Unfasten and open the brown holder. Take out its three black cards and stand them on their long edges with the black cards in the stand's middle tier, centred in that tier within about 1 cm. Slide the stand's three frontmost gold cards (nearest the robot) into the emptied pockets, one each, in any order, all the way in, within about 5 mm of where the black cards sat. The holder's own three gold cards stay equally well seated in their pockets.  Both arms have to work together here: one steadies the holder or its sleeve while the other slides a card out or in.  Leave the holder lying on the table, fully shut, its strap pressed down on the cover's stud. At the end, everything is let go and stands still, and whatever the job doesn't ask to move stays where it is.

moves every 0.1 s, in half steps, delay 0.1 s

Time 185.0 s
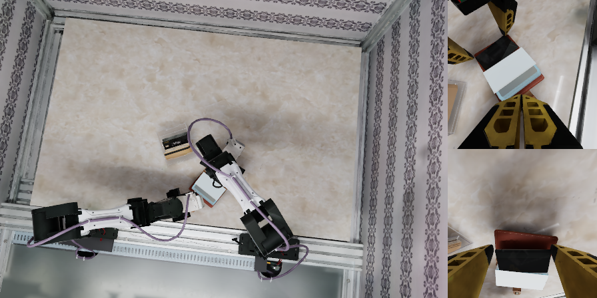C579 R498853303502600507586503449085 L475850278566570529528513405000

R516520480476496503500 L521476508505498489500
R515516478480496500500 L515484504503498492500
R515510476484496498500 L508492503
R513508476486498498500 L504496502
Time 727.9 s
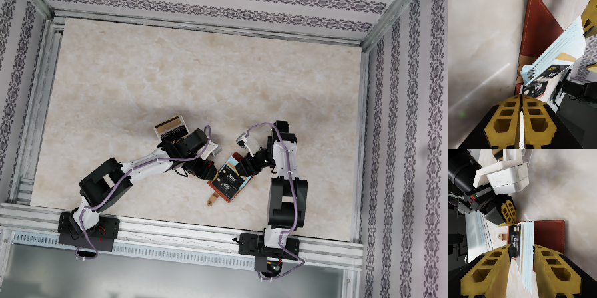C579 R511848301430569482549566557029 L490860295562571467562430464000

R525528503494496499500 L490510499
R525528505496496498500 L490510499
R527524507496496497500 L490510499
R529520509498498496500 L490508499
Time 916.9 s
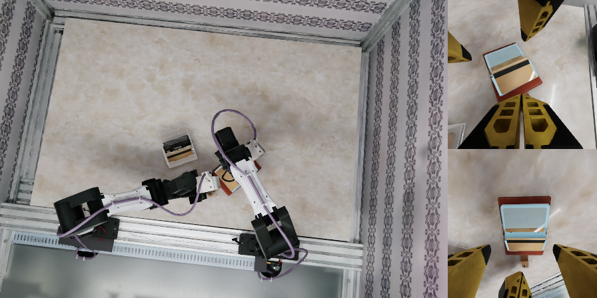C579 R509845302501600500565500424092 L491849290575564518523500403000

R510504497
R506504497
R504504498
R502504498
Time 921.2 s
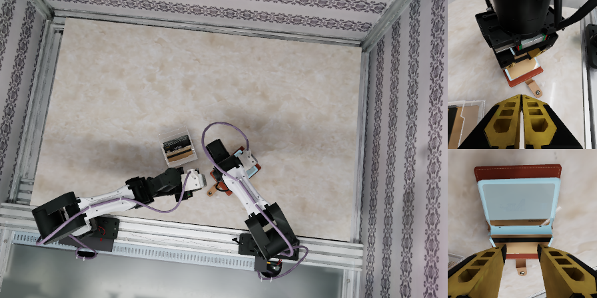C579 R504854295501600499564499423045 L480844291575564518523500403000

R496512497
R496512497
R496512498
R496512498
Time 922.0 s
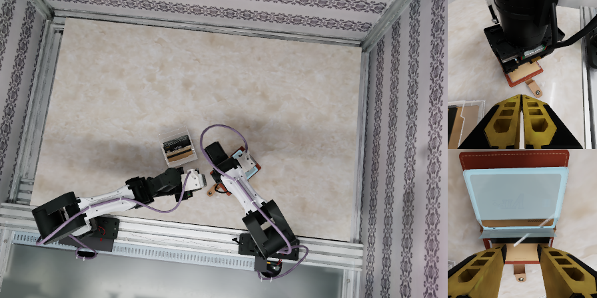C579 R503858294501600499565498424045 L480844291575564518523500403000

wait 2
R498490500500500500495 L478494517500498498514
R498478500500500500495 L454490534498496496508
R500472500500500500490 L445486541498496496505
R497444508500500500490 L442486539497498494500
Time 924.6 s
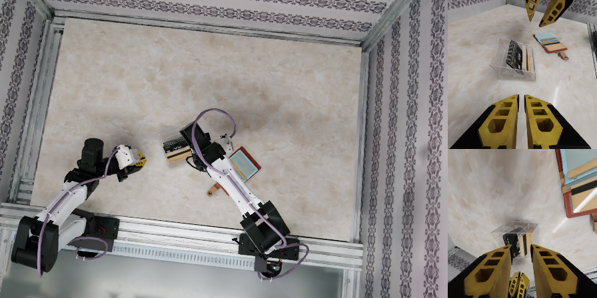C579 R477835316476594524525529408025 L432843309581552526535492407007

R447484514507502511500 L505504493494504499500
R458480517509502511500 L503504494
R462478521509504509500 L502502496
R460478521509502509500
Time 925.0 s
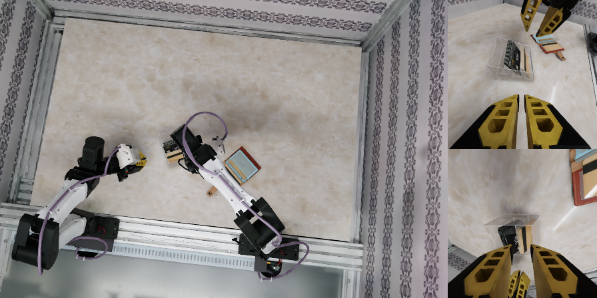C579 R471837314474594523525529408025 L433844309582553523533490406007

R462478521509502507500
R468478520511502507500
R470478520511502507500
R470478520511502507500
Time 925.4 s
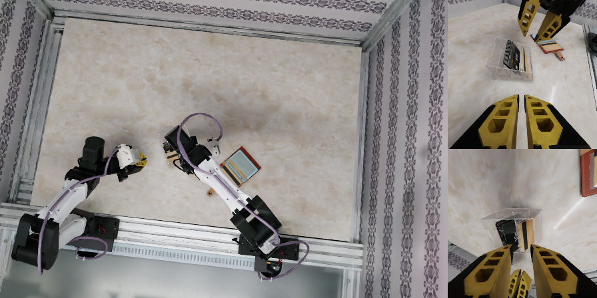C579 R467838314473594522525529408025 L433844309582553523533489406007

R472480521509502505500
R477478523509502505500
R483474524511502507500
R487474522511502505500
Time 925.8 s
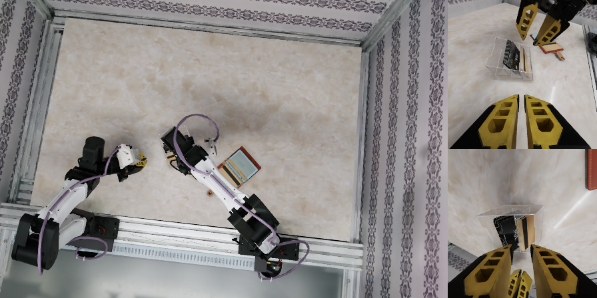C579 R465839314473594522524529407025 L433844308582553522533489406007

R488474522511502505500
R488474518509502505500
R492482513507500505500
R497490506
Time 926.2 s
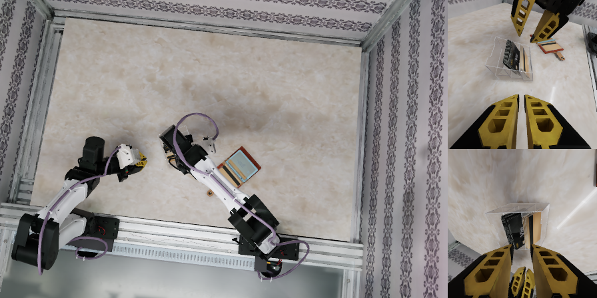C579 R464837316472592526523533408025 L433844308582553522533489406007

R498496502
hold
hold
hold
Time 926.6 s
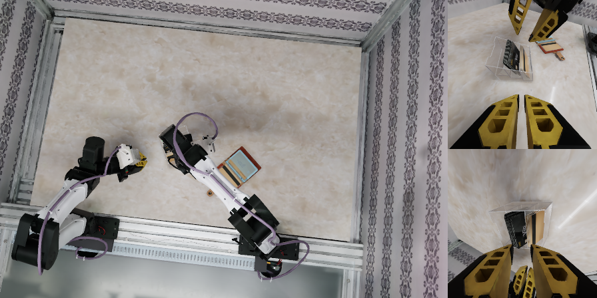C579 R463836316471592527523534409025 L433844308582553522533489406007

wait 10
R496510497 L521502508494498499500
R489522495500496500500 L542502513487496495500
R483534494498494500500 L555502520483494494500
R483544490498492498500 L552492534487490493500
R485542490496492497500 L537482540495488495500
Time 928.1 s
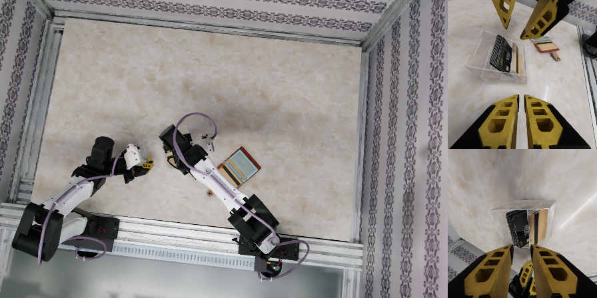C579 R462837317470591528522536409025 L439847307583554515530480407007

R489546489495494495500 L531480539502488496500
R493550489493496495500 L528484535504488498500
R495552489493496495500 L528490531504490498500
R497548488493496493500 L520490530504492500500
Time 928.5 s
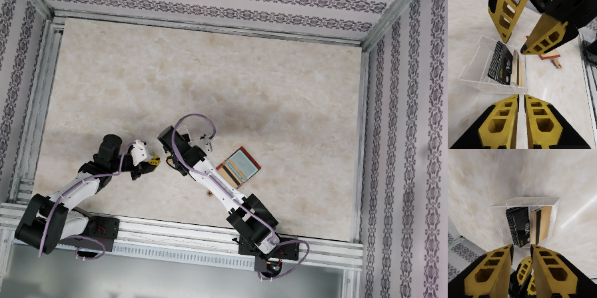C579 R461838317468590529523537410025 L445847309583553515531477408007

R497546488493496493500 L516488530506492499500
R497544488493496495500 L518486530506492499500
R499546488493496493500 L519488528506494499500
R499548488493496493500 L519490528506494499500
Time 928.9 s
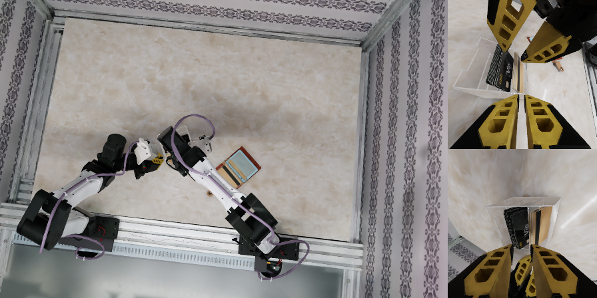C579 R460839317468590529523537410025 L447847310583553516532477408007

R499548488493496493500 L517490528506494497500
R499546488493498493500 L513488527506494497500
R501544488491498493500 L509486525506494499500
R501540488491498493500 L507488521506494499500
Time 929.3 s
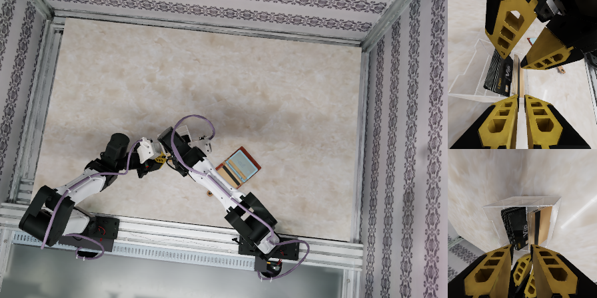C579 R460840317468590529523537410025 L449848311583553516532477408007

R501540488493498493500 L507488521506494499500
R501538488493498493500 L504488520504494500500
R501534490493498495500 L504490520504494500500
R501520492496498497500 L502490518504494500500
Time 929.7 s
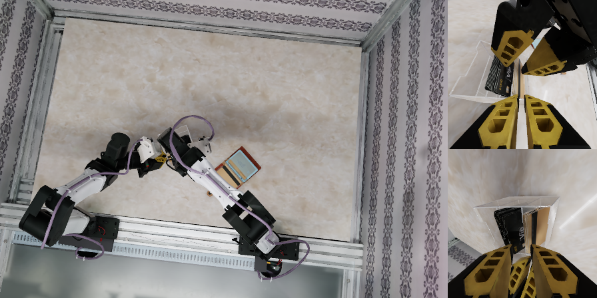C579 R460843316470591527525535410025 L449847312583553517533478408007

R502506498 L501494510
R500500498 L500498504
R498500498
R500498498
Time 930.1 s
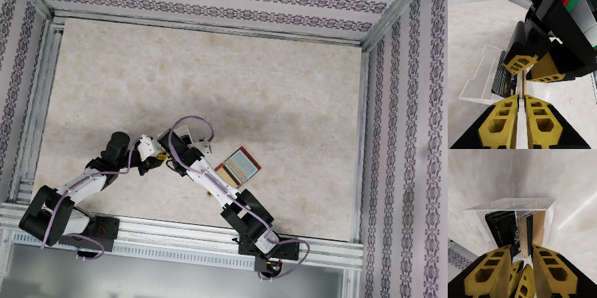C579 R460845316471592526525534409025 L449846313583553519535479409007

R500498500
hold
R500502500500500500495 L506498501
R500506500500500500495 L513498505
R500508500 L513498505
R500512500 L513500507
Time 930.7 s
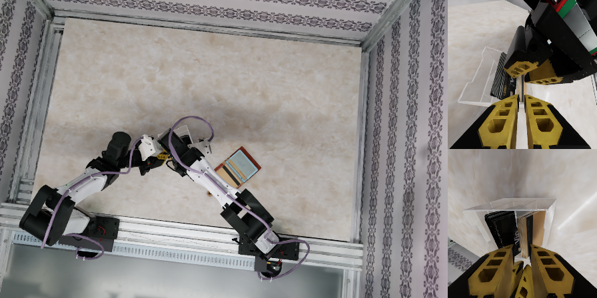C579 R460846316470592526525534409021 L451846313583552519534479408007

R500512500 L513502507
R500514500 L513502507
R500510500 L509502505
R500506502 L503500506
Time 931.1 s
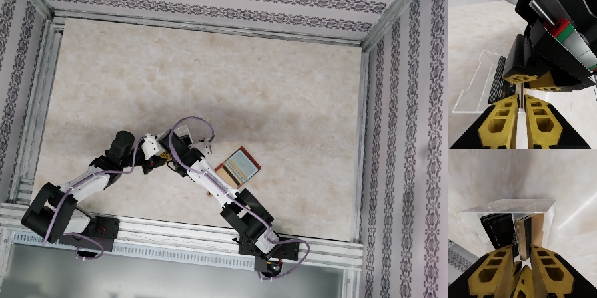C579 R460847316470592526525534409021 L453846314583552519534479408007

hold
hold
hold
L498504500
hold
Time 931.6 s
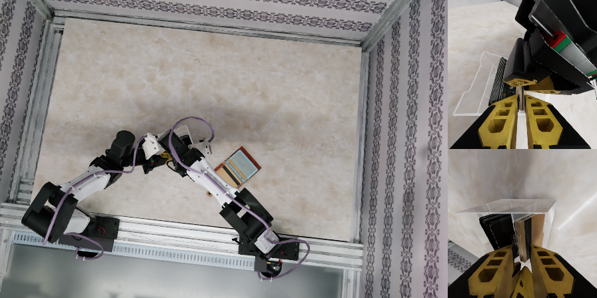C579 R460847316470592526525534409021 L453845315583552519534479408007

hold
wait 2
L498506500
R500500500 L500512500
L498516500
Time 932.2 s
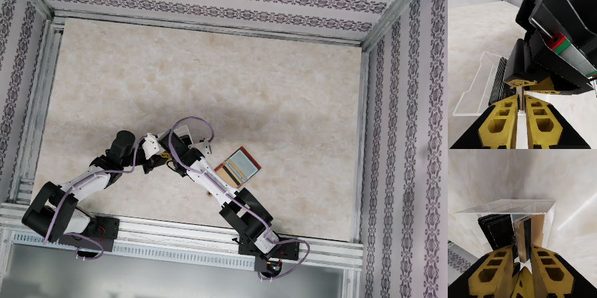C579 R460848316471592526525534409021 L453846315583552520534479408007

R500502500 L498520498
L495522495
R502504500 L493526491495500505500
R502504500 L491530489493500505500
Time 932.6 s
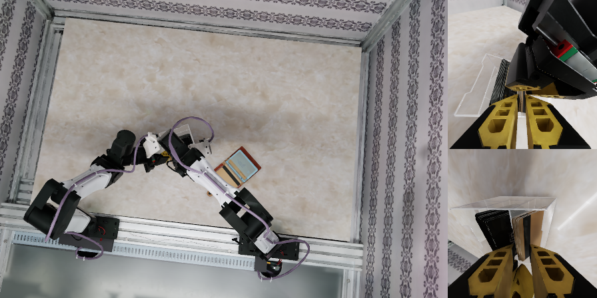C579 R460848316470592526525534409021 L454845316584550521534481408007

R502504498 L490532487493500505500
L488532485493500505500
L486532484491500507500
L486532484491500507500
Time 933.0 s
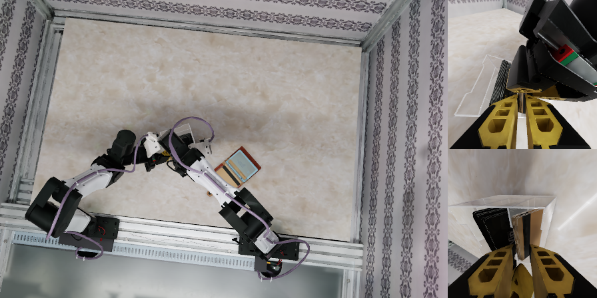C579 R460848316471592527525534410021 L455845317585549521533482407007

L486532482489498507500
L486532482489498507500
L486532482489498507500
L486532482489500507500
L486532482489498507500
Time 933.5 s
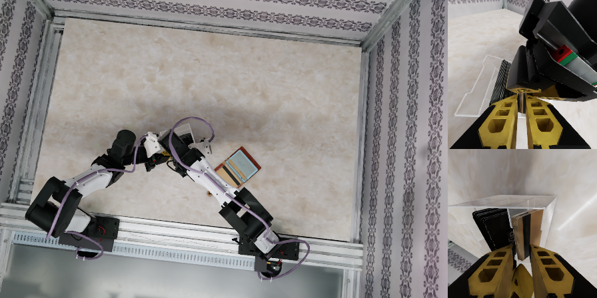C579 R460848316471592527525535410021 L455845317585548521533482407007

L483534480493498509500
L479534480497498510500
L477534479499498512500
L475536477502498514500
L475536475506498515500
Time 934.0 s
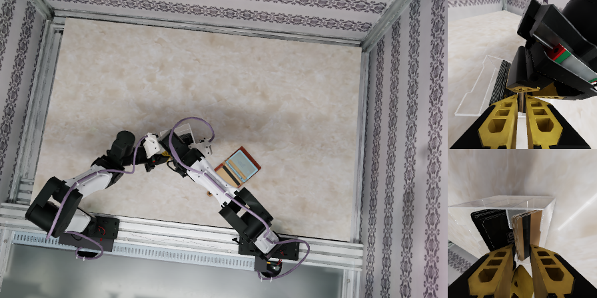C579 R460848316471592527525534410021 L455845317585547522533484407007

L473538473508496517500
L473536475502496518500
L475536477498496516500
L477534479494498515500
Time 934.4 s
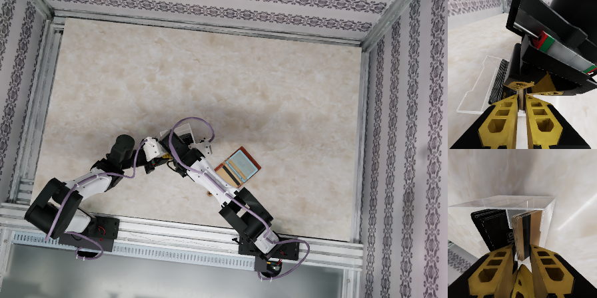C579 R460848316471592527525534410021 L454846316584547526533492406007

L477534479492496513500
L477534479492496513500
L477534479492496513500
L478532481490498513500
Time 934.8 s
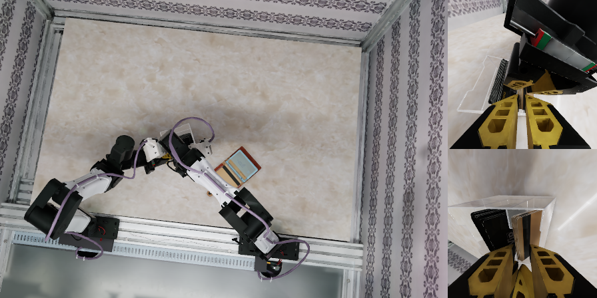C579 R460848316471592527525534410021 L454846316584547527534493406007

L479532480490498513500
L482530482489498511500
L484528484489498509500
L486526486489498509500
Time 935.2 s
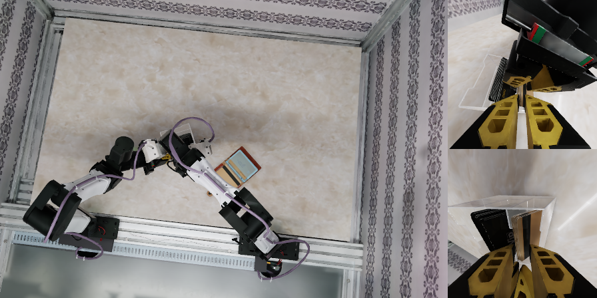C579 R460848316471592527525534410021 L453846315583548527534495406007

L488526485489498509500
L488526487489498507500
L488526487489498507500
L488526487489498507500
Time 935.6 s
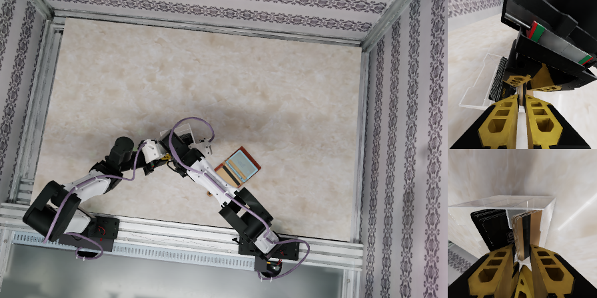C579 R460848316471592527525534410021 L453846315583548528534495406007

R501498506 L489526489489498507500
R501500510 L489524491489498507500
R501500512 L489524491489498507500
R502500514 L489526493489498507500
R500500514 L489526493489498507500
R500500516 L489526493489500507500
R500500516 L489524493489500507500
R500498514 L491524491489500507500
R497496512 L493524491489500507500
R500496514 L491524491489500507500
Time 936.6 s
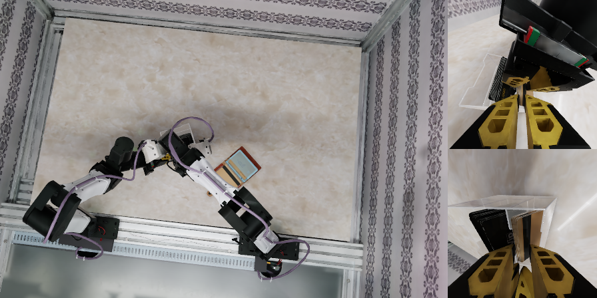C579 R460849316471592526526534410021 L453846315583548528534495406007

R499498510 L491524491489500507500
R501498508 L491524491489500507500
R501498506 L491524491487500508500
R501498506 L491524491487500508500
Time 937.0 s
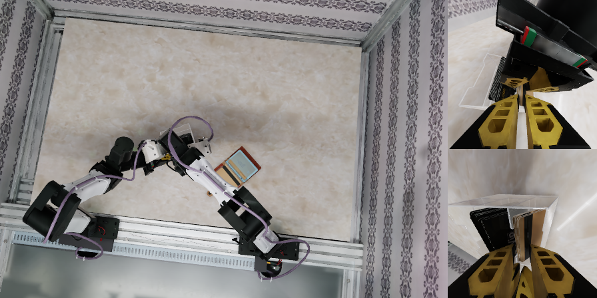C579 R460849316471592526526534410021 L453846315583548528534496406007

R501498506 L491524491487500508500
R501498506 L491524491487500508500
R501498506 L491524491487498508500
R500498504 L491524491487498508500
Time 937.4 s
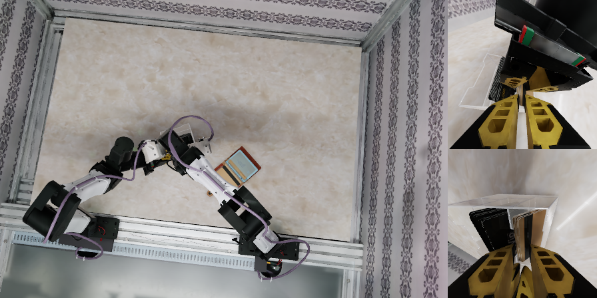C579 R460849316470592525526533409021 L453846315583548528534496406007

R500498504 L491524491487500508500
R500498504 L491524491487498508500
R500498504 L493524491487498508500
R500498504 L491524491487498506500
R500498504 L491524493487498508500
L491524493487498508500
R500498504 L491524491487500508500
L491524491487498508500
L491524491487498508500
L491524491487498508500
L491524491487498508500
L491524491487498508500
L491524493487498508500
R500500500 L491524493487498508500
R502500498 L491524493487498508500
L489524493491500507500
L489524495495502509500
L490524497497504510500
L490524497499506510500
L490524499497504510500
L490522499493502509500
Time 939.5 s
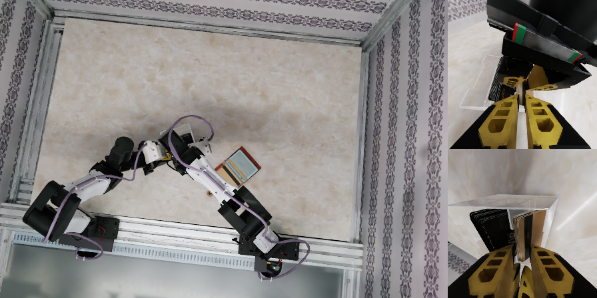C579 R460849316470592525526533409021 L453846315583549527531500405007

L490522499491500507500
L490522499489498507500
L490522499489498507500
L490522499489498507500
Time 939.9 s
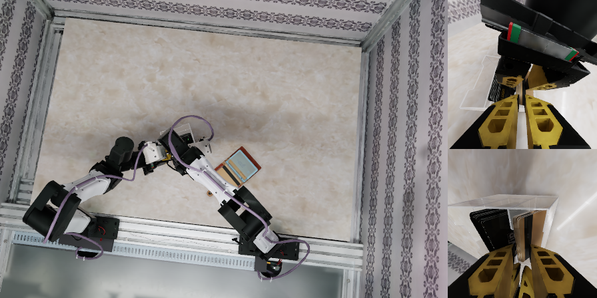C579 R460849316470592525526533409021 L453846315583549527530501405007

L490522499489498507500
L490522499489498507500
L490522499489498505500
L490516499489498505500
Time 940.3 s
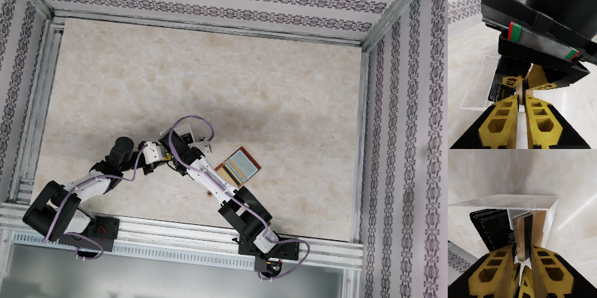C579 R460849316470592526526534410021 L453846315583549527530502405007

R502500496 L490510499489498505500
R502498496 L490504499489498505500
R503498496 L490500499489498505500
R503498494 L491500505489498505500
R503498494 L492498513492498503500
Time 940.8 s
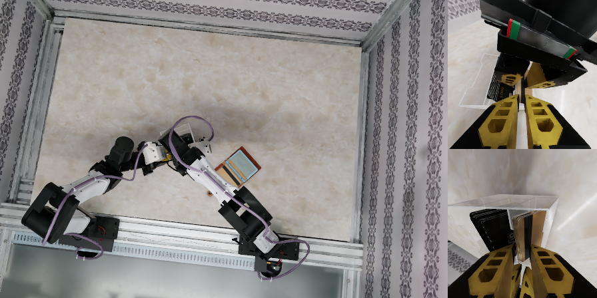C579 R460849316470592526526534410021 L452846314582551526530500405007

R503498494 L492498513494498503500
R503498494 L493498513
R503498494 L493498513
R503498494 L493498513
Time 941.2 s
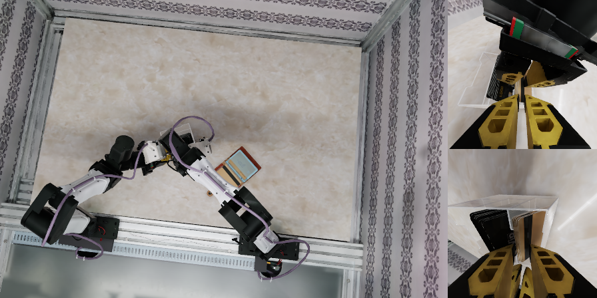C579 R460849316470592526526534410021 L452847314582552525530499405007

R503498496 L493498513
R502498496 L493498513
R502498496 L493498513
R502498496 L493498513
R502498496 L493498513
R502498496 L493498513
L493498513
L493498513
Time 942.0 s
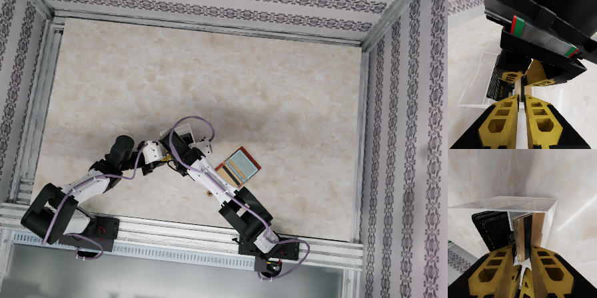C579 R461849317471592527526535410021 L452847314582552525530499405007

L493498513
L493498513
L493498513
L493498513
L493498513
L493498513
L493498513
L493498513
L493498513
L493496513
L493492513
L493488513
L493482513
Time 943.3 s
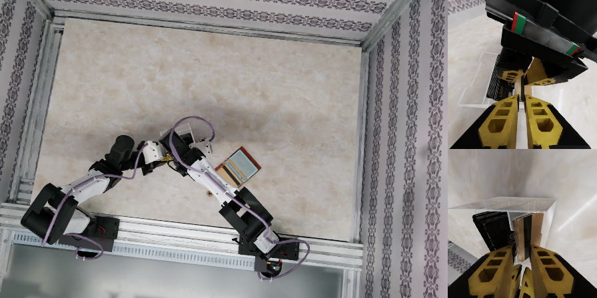C579 R461848317471592527526535410021 L452847314581552525530499405007

L496478515
L498478516
L500478518
L502478520503498496500
